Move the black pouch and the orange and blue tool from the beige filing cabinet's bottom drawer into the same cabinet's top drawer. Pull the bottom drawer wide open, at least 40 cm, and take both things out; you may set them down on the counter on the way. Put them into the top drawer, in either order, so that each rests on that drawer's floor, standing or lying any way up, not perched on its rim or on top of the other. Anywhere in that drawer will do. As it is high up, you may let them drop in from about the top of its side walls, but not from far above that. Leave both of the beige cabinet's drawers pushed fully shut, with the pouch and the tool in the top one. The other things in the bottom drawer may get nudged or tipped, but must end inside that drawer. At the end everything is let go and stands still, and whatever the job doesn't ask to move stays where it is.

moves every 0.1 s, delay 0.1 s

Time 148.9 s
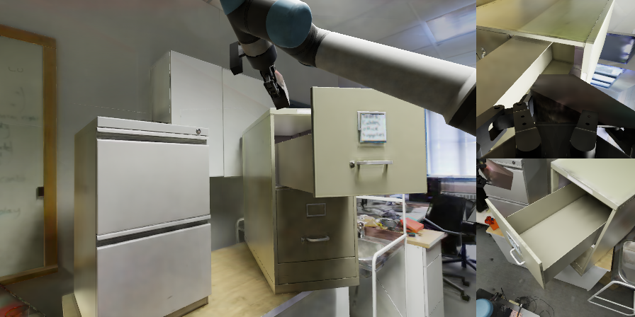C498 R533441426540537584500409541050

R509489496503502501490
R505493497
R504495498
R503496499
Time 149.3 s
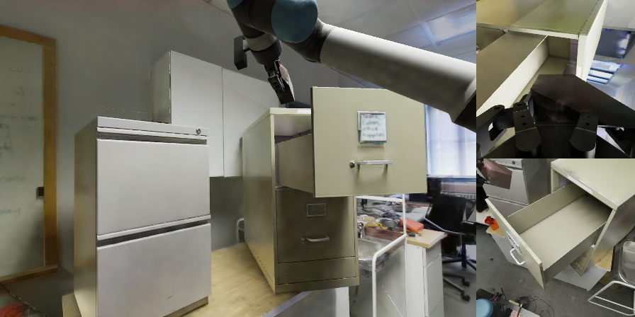C498 R535439425541536584501408539050

R501497499
hold
hold
hold
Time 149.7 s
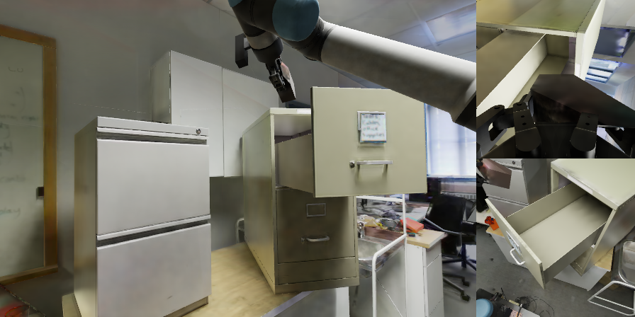C498 R536438425541535584502407538050

hold
R499502501
R499502501
R499502501
R499502501
R499502501
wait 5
R502502502499500501490
R508510510496502502490
R518522520492505504490
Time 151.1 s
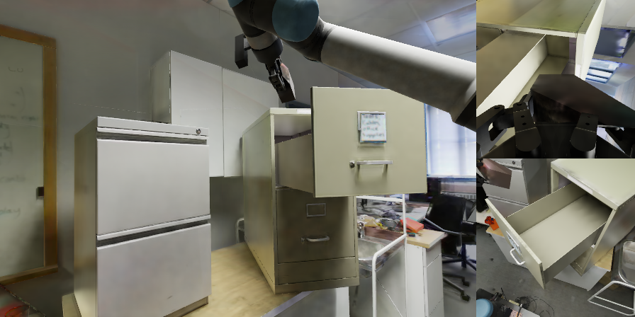C498 R535439425541536584502408539050

R532537532486510507490
R547552541481514510490
R562565546477519515490
R576576545473524520490
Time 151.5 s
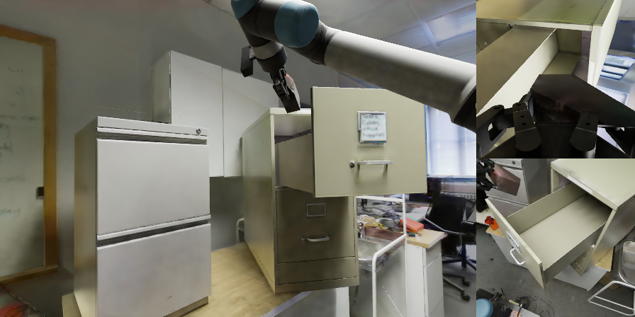C498 R543449434545548575511414549051

R587583540471529525490
R595587530470534530490
R575567519477528524490
R576565509477531527490
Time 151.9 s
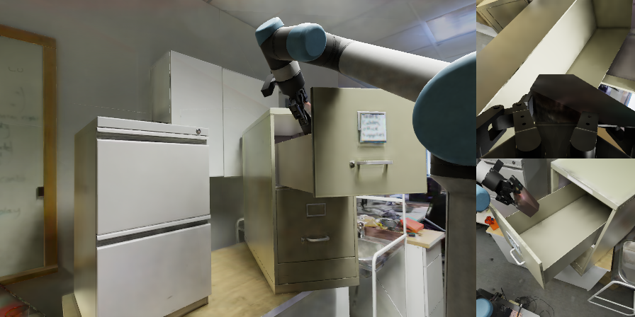C498 R564469443547573549540433562051

R575562500478534530490
R576561493478538534490
R575558487479542537490
R568550484482543538490
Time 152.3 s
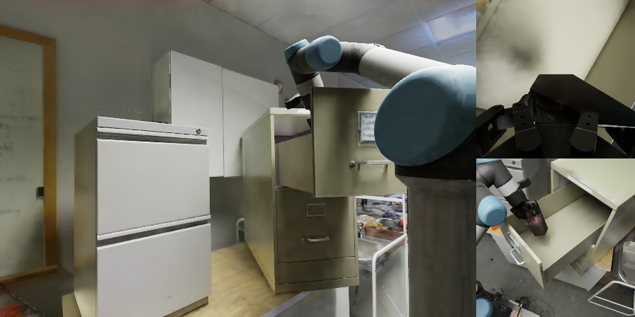C498 R582484443537590522571458556051

R558540482485542536490
R547530484488539533490
R536520486491533527490
R525513490494525520490
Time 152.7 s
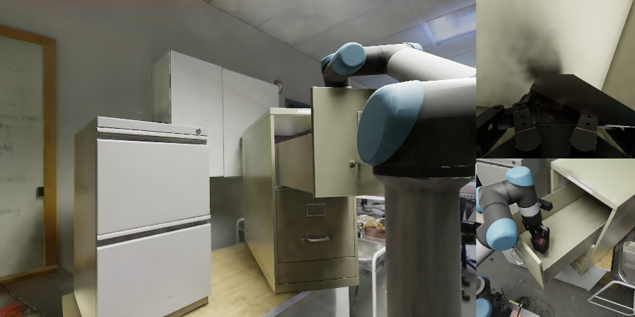C498 R596494439512599501594488531051

R516507494496516513490
R509503496498509507490
R505501498499505504490
R502499499500502502460
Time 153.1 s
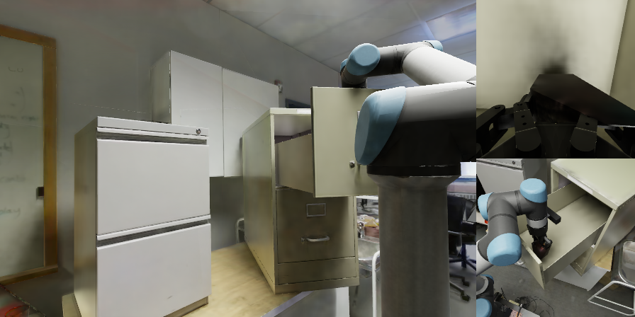C498 R600496438502600497598499519050

R501499500500501501460
R500499500500501500460
hold
hold
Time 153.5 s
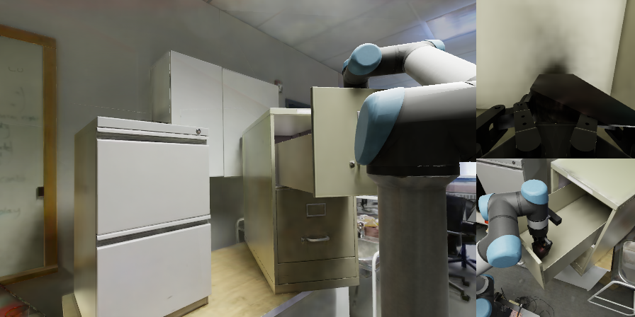C498 R600496438501600497598500518050

hold
hold
hold
R500500500500499500535
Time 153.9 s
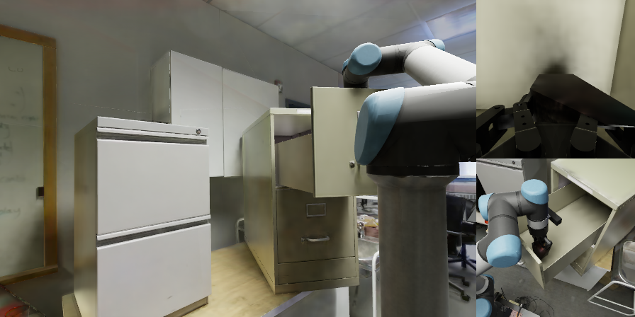C498 R600496438501600497598500517050

R500500500500499500535
R500500500500499500535
R500500500500500500536
R500500500500500500534
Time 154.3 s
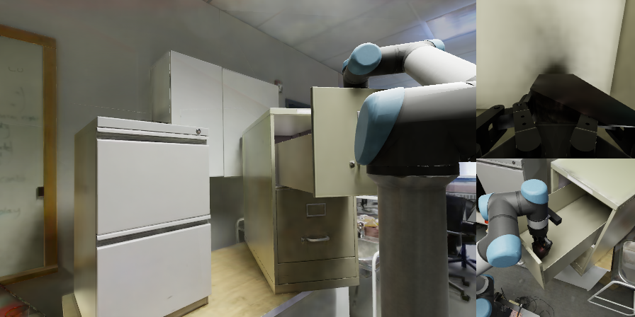C498 R600496438501600497598500518065

R500500500500500500521
R500500500500500500507
hold
hold
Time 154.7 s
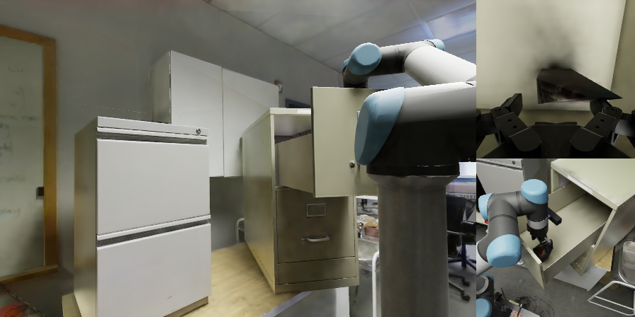C498 R600496438501600497598499518085

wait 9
R495496502501498499500
R481485507505491496500
R460469512510481491500
R436451516516471487500
R414435516522463483500
R399423512526459482500
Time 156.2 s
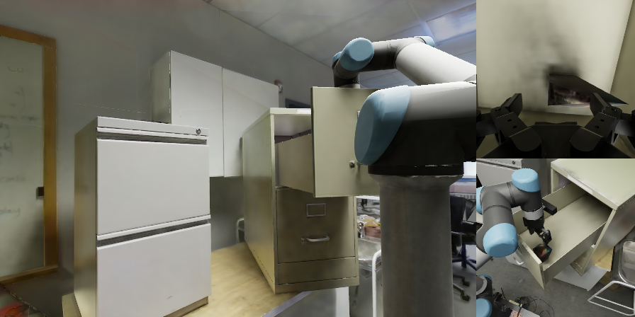C498 R589488441509599506594490534085

R418438507521468486500
R417436500522469488500
R425442494520473491500
R437451492517478493500
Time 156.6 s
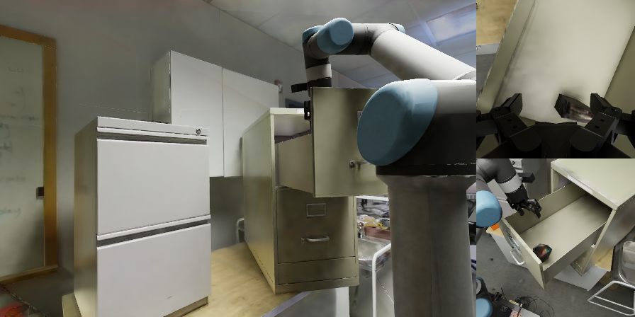C498 R568472442516595529578470555085

R455465493512484495500
R472478495507490497500
R485488497504495498500
R493494499502498499500
